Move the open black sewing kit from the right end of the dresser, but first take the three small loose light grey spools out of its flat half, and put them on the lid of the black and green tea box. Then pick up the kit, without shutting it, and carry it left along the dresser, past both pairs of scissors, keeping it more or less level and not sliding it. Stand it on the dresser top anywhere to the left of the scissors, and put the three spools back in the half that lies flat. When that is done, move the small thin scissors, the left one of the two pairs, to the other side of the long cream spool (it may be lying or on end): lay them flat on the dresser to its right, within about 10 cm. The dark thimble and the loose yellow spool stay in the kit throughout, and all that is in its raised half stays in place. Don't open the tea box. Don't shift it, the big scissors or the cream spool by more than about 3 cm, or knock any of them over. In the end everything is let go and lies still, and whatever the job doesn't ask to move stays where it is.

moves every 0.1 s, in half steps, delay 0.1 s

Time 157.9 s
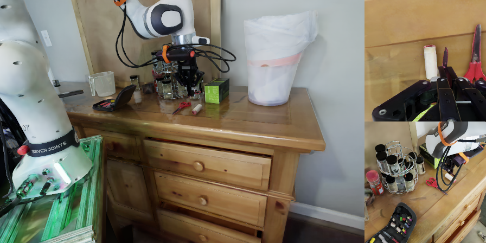C526 R510570436504600501413503549007e425438382

R598560471498474509494
R566556484497484507494
R543548493499488504494
R527536501500492502494
R517524503500494502494
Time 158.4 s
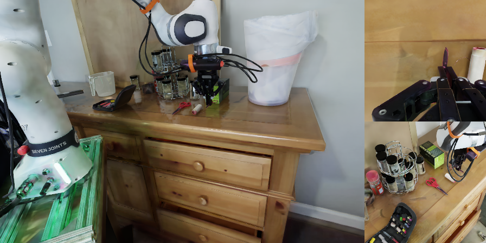C526 R522579432500600499409500541007e438444386

R512516499
R510510498
R508506498
R508504498
R506502499
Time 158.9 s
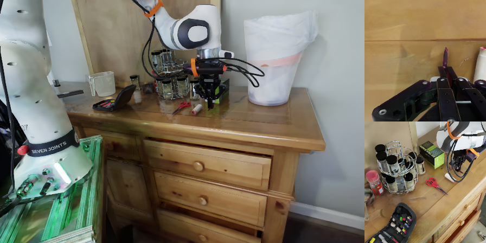C526 R523582432499600499409500541007e440446387

R506500499
R505500497
R505500497
R505500497
hold
hold
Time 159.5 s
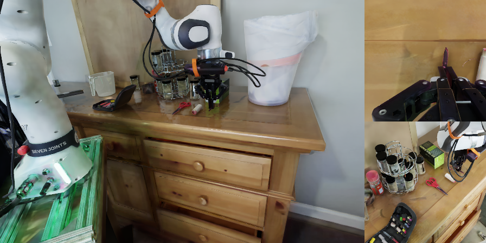C526 R524582431500600499408500539007e441446387

R499500504
R497500505
R497500505
hold
hold
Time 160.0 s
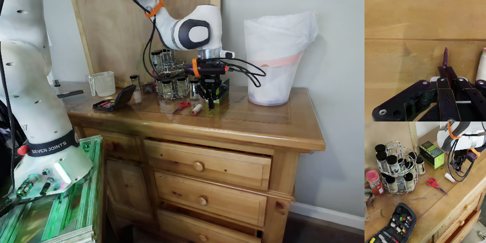C526 R524582432500600500408500538007e441446387

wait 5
R500512500
R500526500
R500528500
R500526500
R500520498
R500514498
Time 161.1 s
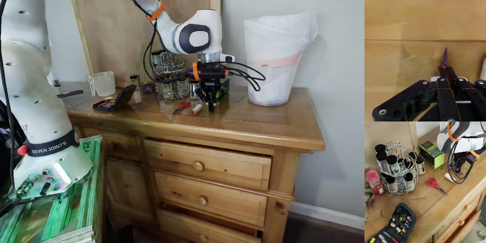C526 R524586432499600500408499538007e443447387

R502508498
hold
R502500498500502498518
R502500498500502498518
R500500498500502498516
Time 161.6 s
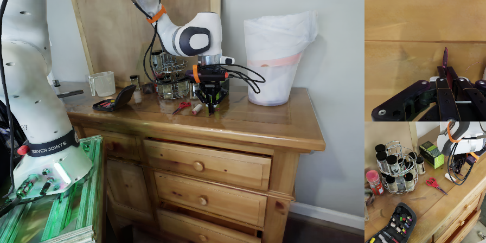C526 R524587432500600500408500538018e444448388

R500500498500502500507
hold
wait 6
R498478498
R498456498
R496410499
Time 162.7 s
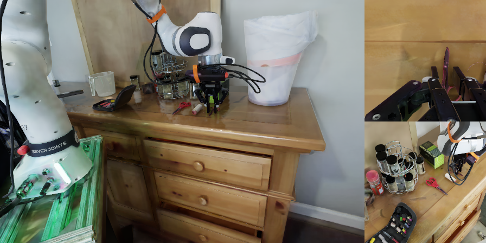C526 R524587432500600500408500539025e442447387

R496366499
R491348498498500502540
R487346499500498502540
R482380502501498504540
R478414505501498506540
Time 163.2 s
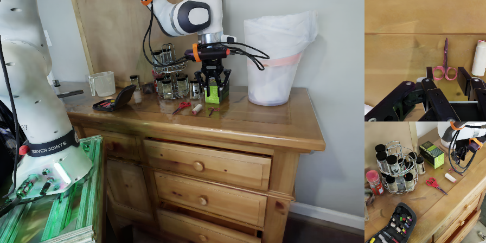C526 R526565431503600499408503540047e434442384

R479448506503498505540
R481468508504498507532
R483480508504498507522
R483484508502496508513
R485484507501496506500
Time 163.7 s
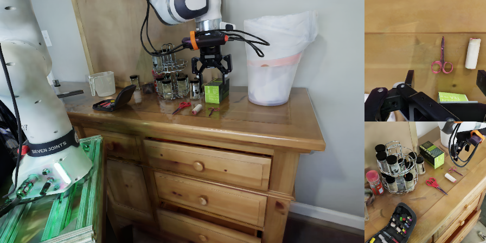C526 R525560431503600499408503540087e430440382

R486484509503496505500
R486484509503496505500
R486484509503496505500
R489484506503496505500
R493486504
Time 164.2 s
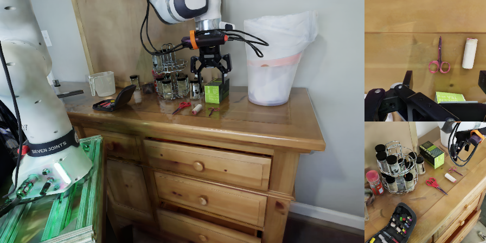C526 R524559432501600499408501539087e429440382

R496492501
hold
hold
R502504498
R502504500
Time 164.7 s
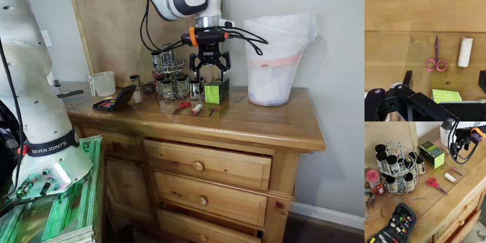C526 R524558432500600500408500538087e429439381

hold
R500504502
R500504502
hold
hold
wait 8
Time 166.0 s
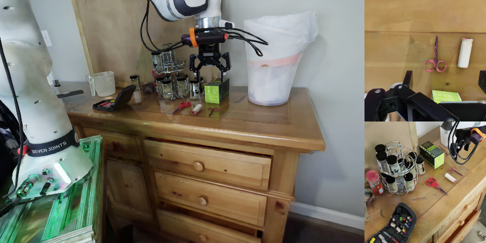C526 R523558432499600500408499538087e429439381

hold
hold
hold
hold
hold
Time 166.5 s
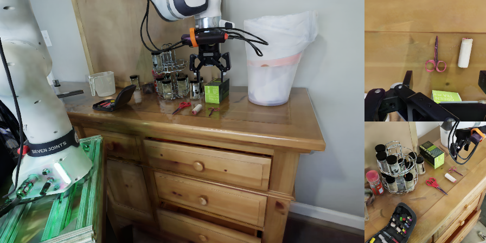C526 R523558432499600500408499538087e429439381

hold
hold
hold
hold
hold
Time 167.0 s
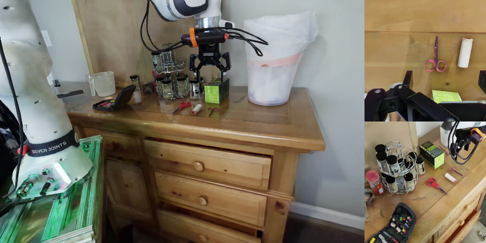C526 R524558432500600500408499538087e429439381

done
